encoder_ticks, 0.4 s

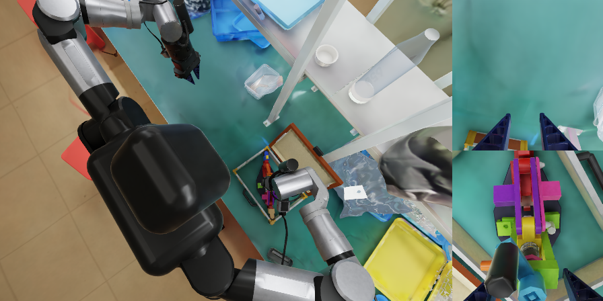R joints -87 -68 92 -118 -81 62 108, 318 -167 141, 0 1 -100, -82 57 0, 59. L joints -31 111 -38 -112 116 60 -32, 298 371 240, 5 -16 -99, 95 33 0, 29. Camera 118 -109 1044, 13 19 -97, 81 -58 0
1055,1279,3091,701,1124,2749,3281,59,1698,3316,1612,776,3369,2729,1678,29

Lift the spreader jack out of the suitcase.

1062,1288,3097,708,1133,2746,3285,19,1698,3316,1612,776,3369,2729,1678,29
